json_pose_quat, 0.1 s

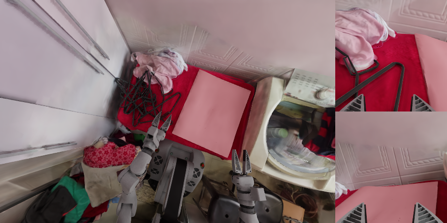R 528 -219 167, 95 27 -14, 23 -94 -25, 59. L 609 231 88, 88 -11 -46, -4 -99 16, 56. Camera 532 185 876, 13 5 -99, 30 -95 -1
{"right": {"position": [0.528, -0.219, 0.167], "rotation": [0.174, -0.756, -0.008, -0.631], "gripper": 0.059}, "left": {"position": [0.609, 0.231, 0.088], "rotation": [0.080, 0.854, 0.024, 0.514], "gripper": 0.056}}

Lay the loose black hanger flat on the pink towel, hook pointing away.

{"right": {"rotation": [0.176, -0.756, -0.008, -0.631], "gripper": 0.051}, "left": {"position": [0.628, 0.224, 0.088], "rotation": [0.076, 0.859, -0.001, 0.507], "gripper": 0.046}}
